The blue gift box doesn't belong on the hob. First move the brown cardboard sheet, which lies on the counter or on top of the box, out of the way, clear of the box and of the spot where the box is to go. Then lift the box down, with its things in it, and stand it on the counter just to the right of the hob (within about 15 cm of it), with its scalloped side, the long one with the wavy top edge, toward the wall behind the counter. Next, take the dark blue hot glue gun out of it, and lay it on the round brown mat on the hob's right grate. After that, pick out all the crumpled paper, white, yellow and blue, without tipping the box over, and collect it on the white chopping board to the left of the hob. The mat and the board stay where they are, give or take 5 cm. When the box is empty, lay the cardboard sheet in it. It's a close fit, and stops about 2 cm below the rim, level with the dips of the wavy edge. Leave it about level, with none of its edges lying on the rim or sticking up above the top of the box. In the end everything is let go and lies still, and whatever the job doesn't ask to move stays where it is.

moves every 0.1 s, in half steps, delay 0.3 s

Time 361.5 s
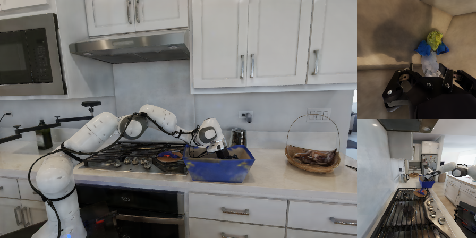C510 R572626478532593480595468505080e443541445

R510500499501498496460
R508502498501498498460
R504502499499500498460
R499502498500500500460
R498502499500500500460
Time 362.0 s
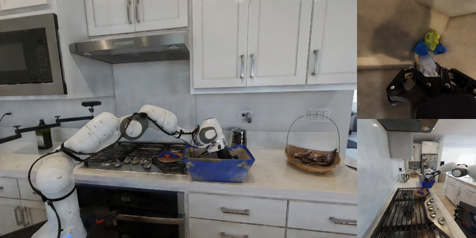C510 R574625479534592481594466506052e443541445

R498502499500500500460
R498502499500500500460
hold
hold
hold
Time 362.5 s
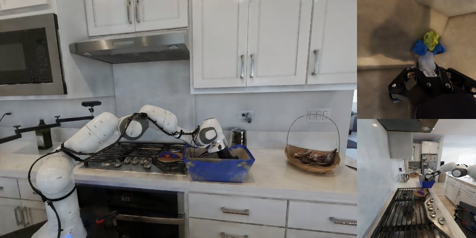C510 R574625479535592482594466506045e443541445

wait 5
R490484503
R485466506
R474440511
R465416517
R456386520
R445366520
R439352520497504505490
R435348521497504505490
R441360518497502505490
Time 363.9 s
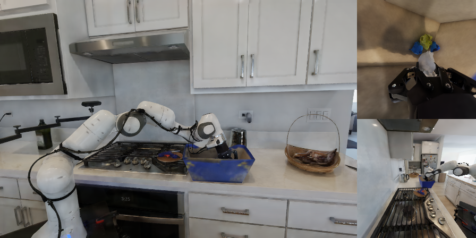C510 R572616482536592483593464507045e440536445

R446376516
R457406509
R466430505
R478458502
R485474498
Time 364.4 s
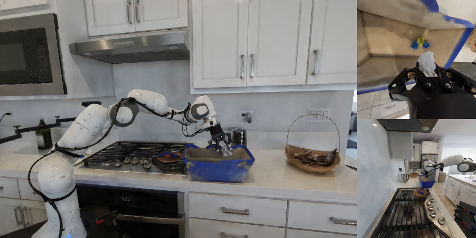C510 R564591487536592483593464506045e433526445

R489484497
R491486496
R491486498
R491486498
R494486500
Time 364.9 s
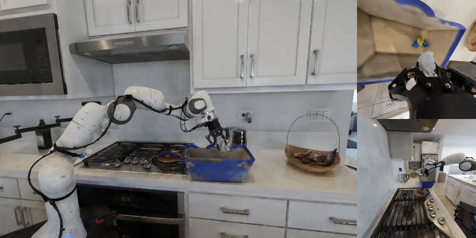C510 R562586487536592483593465506045e431523444

R496486501
R498490501
R500496500
hold
hold
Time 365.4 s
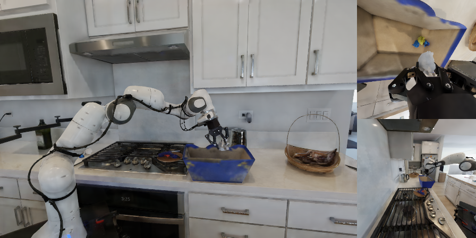C510 R561584487534592482594466506045e431523444

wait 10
R498484501
R494464502
R471450508500492500490
R446440516501482502490
R394450530502464508490
R347466538503450512490
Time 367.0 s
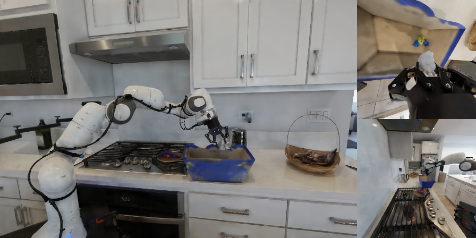C510 R561582487534592482594466506045e430522444

R311482545505438513490
R289494545507434513490
R278500544507432513490
R274504538509430512490
R276506538509430510490
